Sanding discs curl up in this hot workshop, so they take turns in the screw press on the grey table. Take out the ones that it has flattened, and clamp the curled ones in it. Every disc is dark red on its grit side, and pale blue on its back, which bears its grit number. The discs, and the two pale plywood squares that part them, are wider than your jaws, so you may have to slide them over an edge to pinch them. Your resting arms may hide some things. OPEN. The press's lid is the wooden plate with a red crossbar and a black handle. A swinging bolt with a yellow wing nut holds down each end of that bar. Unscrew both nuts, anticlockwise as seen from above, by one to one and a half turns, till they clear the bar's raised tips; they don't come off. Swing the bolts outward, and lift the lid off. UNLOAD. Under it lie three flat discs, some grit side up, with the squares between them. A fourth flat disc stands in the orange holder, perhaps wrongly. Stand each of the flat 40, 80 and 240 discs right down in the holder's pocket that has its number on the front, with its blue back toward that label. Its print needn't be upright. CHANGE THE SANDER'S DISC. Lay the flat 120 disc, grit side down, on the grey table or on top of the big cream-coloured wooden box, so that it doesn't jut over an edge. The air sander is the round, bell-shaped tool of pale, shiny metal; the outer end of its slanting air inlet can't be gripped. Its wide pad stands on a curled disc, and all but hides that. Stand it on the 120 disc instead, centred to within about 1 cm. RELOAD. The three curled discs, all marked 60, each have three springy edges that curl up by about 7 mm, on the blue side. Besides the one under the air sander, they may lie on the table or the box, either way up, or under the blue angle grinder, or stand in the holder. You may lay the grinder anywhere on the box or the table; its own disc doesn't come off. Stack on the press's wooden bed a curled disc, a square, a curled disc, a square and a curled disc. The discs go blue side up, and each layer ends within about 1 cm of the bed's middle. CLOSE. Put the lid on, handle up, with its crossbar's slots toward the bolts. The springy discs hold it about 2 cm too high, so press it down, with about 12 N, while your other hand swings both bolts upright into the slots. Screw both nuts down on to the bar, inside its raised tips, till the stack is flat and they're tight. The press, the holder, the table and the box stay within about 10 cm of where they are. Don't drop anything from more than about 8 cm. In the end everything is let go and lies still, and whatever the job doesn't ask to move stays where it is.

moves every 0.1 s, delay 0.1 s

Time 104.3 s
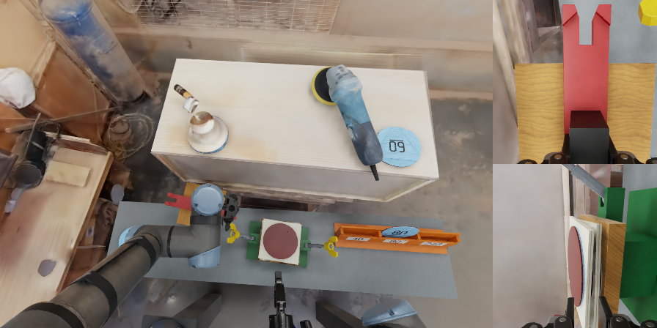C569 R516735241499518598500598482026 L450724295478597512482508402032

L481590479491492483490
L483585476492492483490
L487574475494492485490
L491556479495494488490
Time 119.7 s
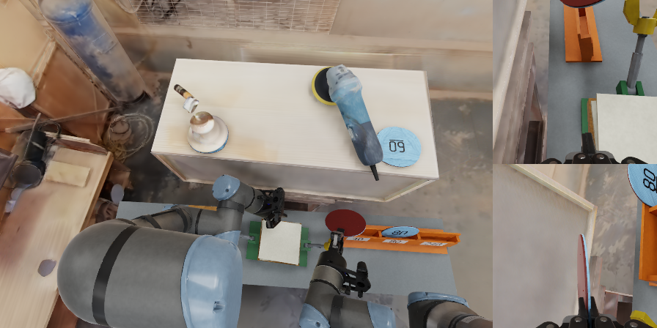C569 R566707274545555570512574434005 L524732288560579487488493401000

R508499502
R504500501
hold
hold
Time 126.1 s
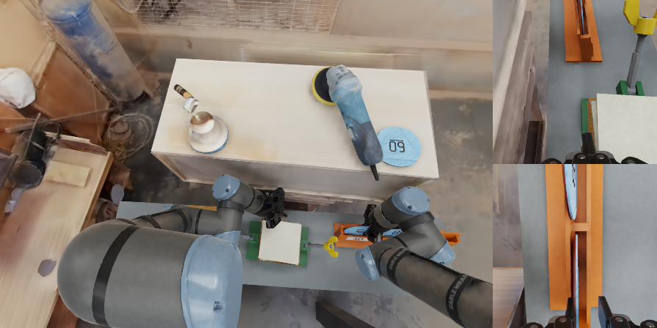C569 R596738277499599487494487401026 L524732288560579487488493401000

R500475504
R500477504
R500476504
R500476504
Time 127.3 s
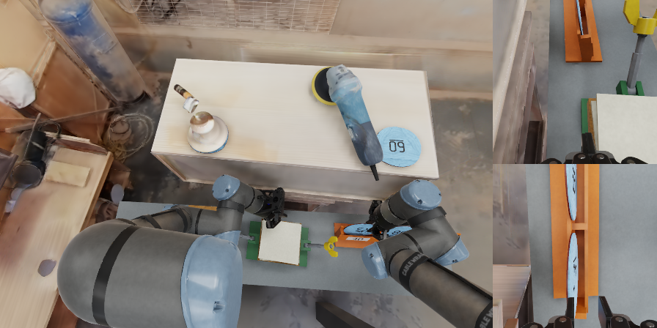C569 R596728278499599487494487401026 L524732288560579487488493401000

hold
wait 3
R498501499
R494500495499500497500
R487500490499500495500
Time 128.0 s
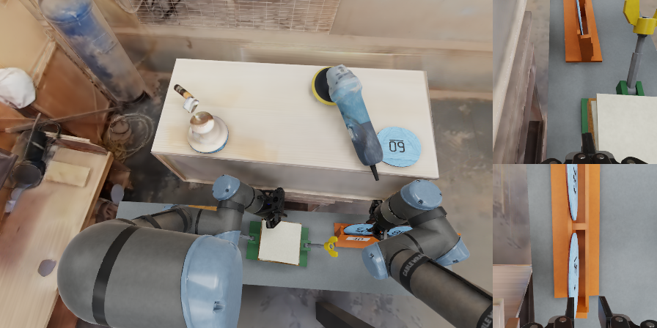C569 R596728278499599488494488401026 L524732288560579487488493401000

R480499483498501491500
R473497475498501487500
R467496469499501484500
R464494463502500481500
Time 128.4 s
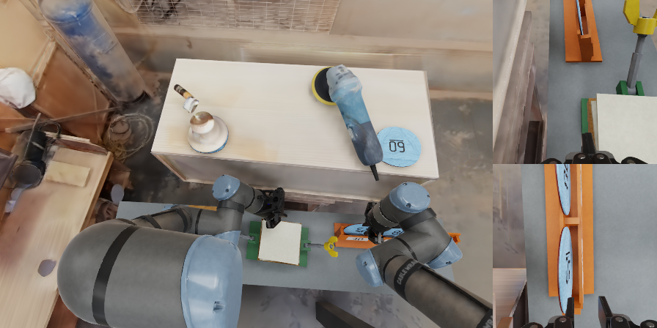C569 R592727275506599487492487401026 L524732288560579487488493401000

R463492459505500478500
R464490457508499476500
R466488457512498476500
R469486459516497476500
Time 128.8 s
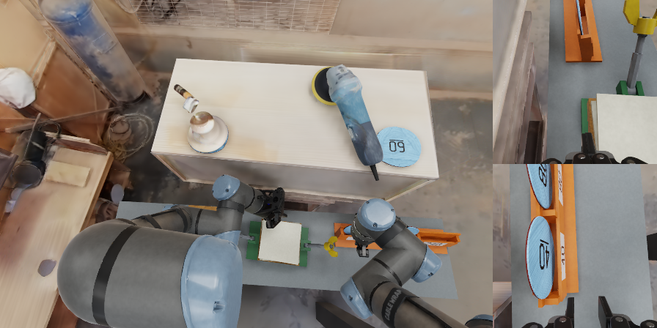C569 R583726266523597489490491401026 L524732288560579487488493401000

R471484462521496478500
R474483467525495480500
R475482472528494483500
R476481477530493487500
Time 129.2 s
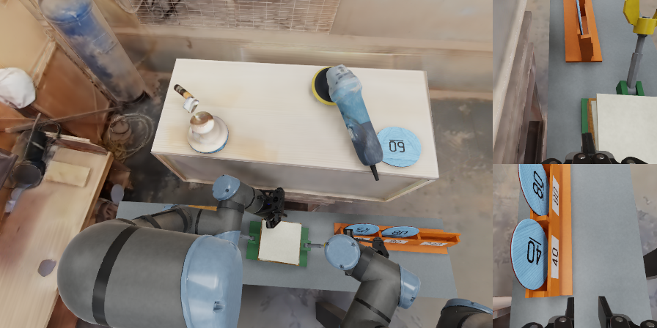C569 R575722256541591505493508401026 L524732288560579487488493401000

R476481482531491491500
R476481486530490495500
R476482489529490498500
R477483492526490501500
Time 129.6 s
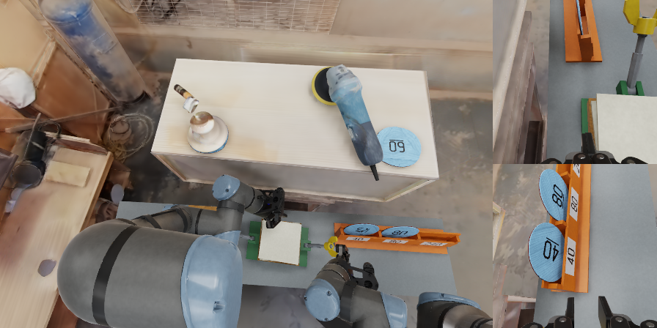C569 R569717251548583530501533406026 L524732288560579487488493401000

R479485494523491502500
R482488496518492503500
R487492497513494503500
R492495498509496502500
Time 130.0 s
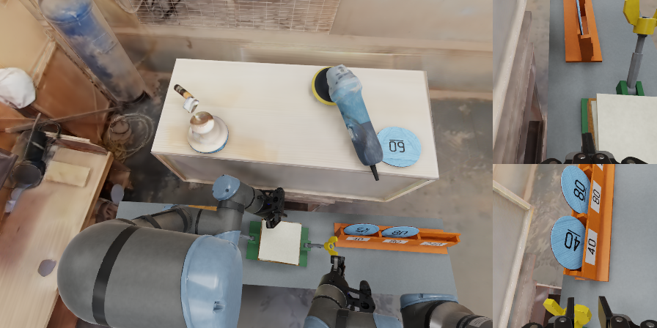C569 R564714250544575549508551414026 L524732288560579487488493401000

R496497499505498501500
R498499499
hold
hold
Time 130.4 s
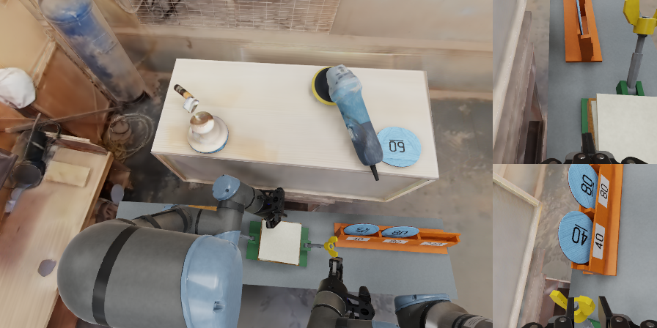C569 R562713249542573554509556418026 L524732288560579487488493401000

hold
R499500501501500500500
R494501502504501499500
R485501503509501499500
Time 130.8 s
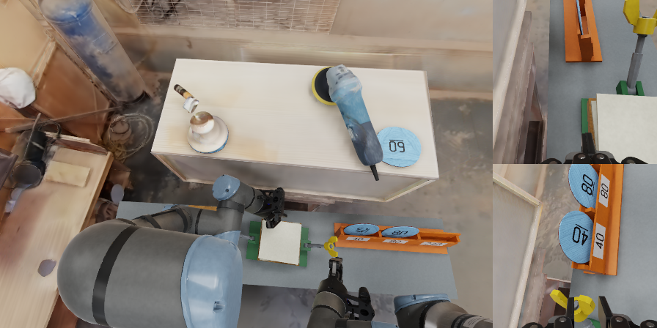C569 R562713249542573555509556418026 L524732288560579487488493401000

R473502504514502499500
R459505504520501500500
R448509503525500501500
R438514501530498502500
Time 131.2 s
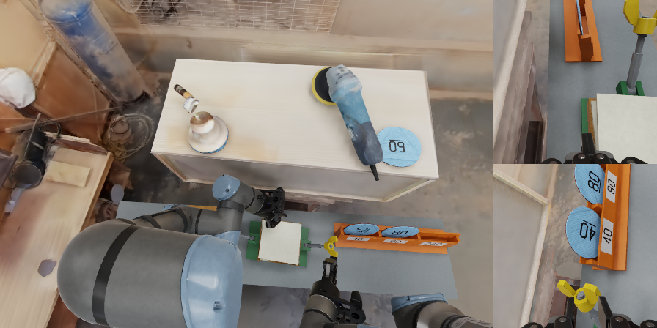C569 R557713250543566562509565424026 L524732288560579487488493401000

R431521497533496505500
R426528492535493507500
R425535488535490510500
R427541484534487512500
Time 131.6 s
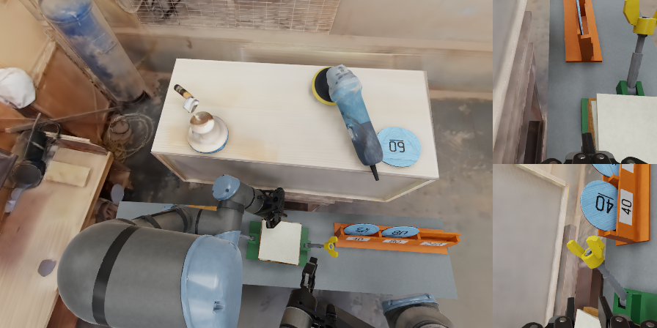C569 R539718250538546580508585448026 L524732288560579487488493401000

R432545481531485514500
R439547479527484514500
R449545480523484513500
R459540482518486511500
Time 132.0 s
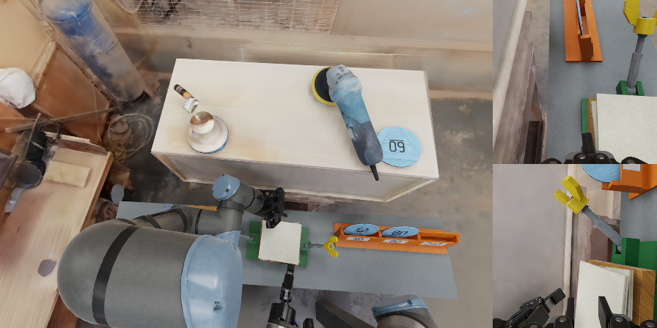C569 R525727246526529592504595469026 L524732288560579487488493401000

R471531486513489509500
R482521491508493506500
R490513495504496503500
R495507497502498502500
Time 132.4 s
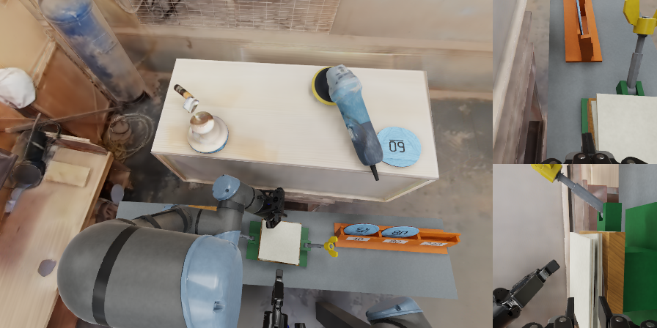C569 R517735242514519597498598482026 L524732288560579487488493401000

R497504499
R498502499
hold
hold
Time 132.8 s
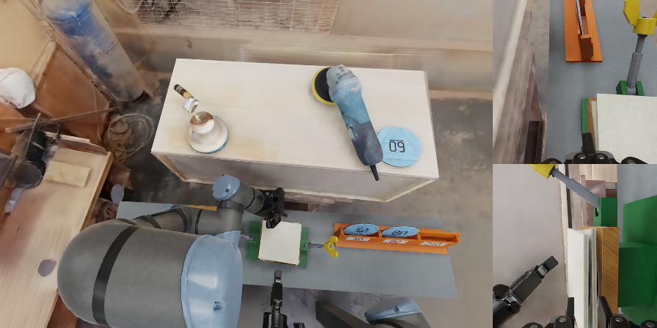C569 R516736242513517598497598483026 L524732288560579487488493401000

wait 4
R502500506 L501505501
R503500511 L501510501501501500500
R503500516 L501514501
R504500519 L501516501
R503500518 L501515500
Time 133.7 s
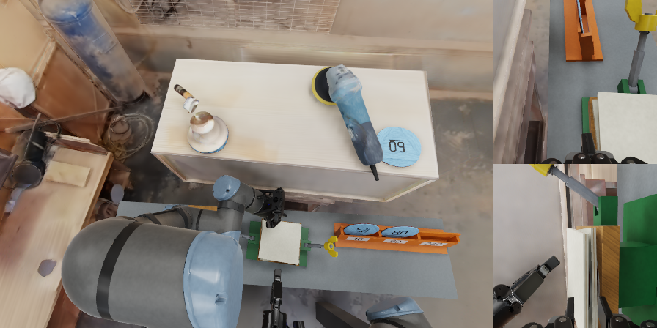C569 R516736244513518598497598483026 L524734288560579487487493401000

R503500516 L501514500
R502500511 L500510500
R502500507 L500507500
R501500504 L499504494
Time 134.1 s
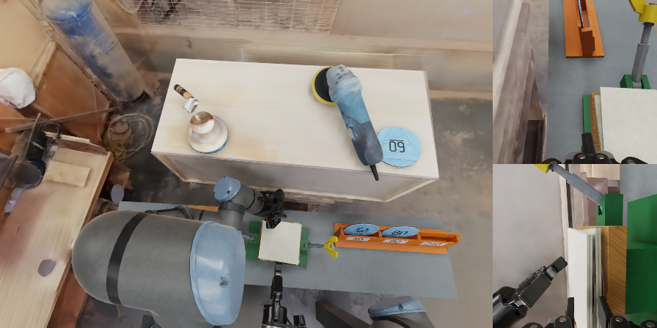C569 R516736247513518598497598483026 L524737288560579487487494401000

R501499502 L499502488
L498501483
L498501479499500500500
L497500478
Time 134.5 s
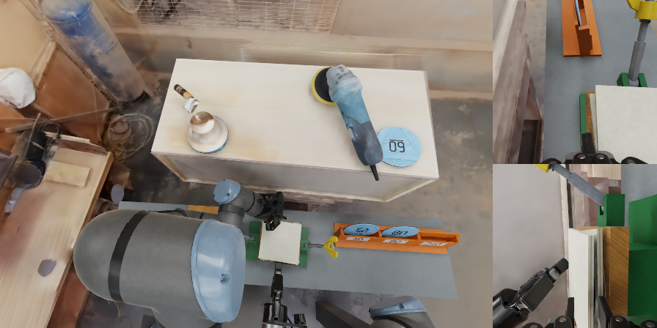C569 R517736248513518598497598483026 L524738286560579487487494401000

L497499476
L497499477
L497499477
L498499483
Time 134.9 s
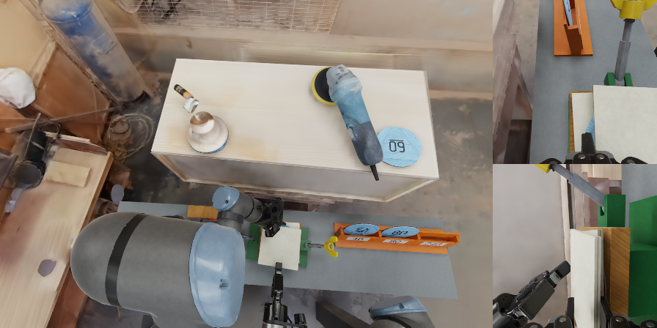C569 R517736248513517598497598483026 L523738280560579487487493401000

L499500487
L499500492
L500500495
L500497501
